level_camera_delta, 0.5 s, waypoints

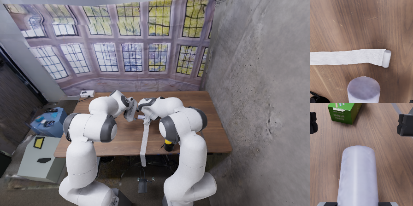R -75 964 686, -52 85 6, 13 0 99, 31. L -147 938 693, 54 84 -8, 14 1 99, 78. Camera 1117, 1 75 66, 100 -1 0

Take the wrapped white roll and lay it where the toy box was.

R501499499500500500496 L525526497501498502501
